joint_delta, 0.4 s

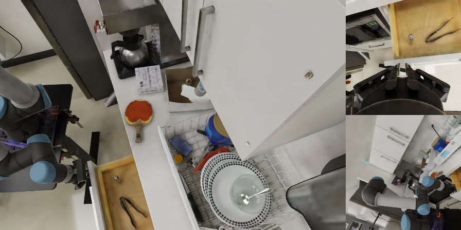R joints -245 -74 138 -150 -76 -73, 334 -258 3, 19 16 -97, 15 -98 -13, 18. Camera 730 -513 1076, 4 45 -89, 100 -7 0

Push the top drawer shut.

R451491532495526376494
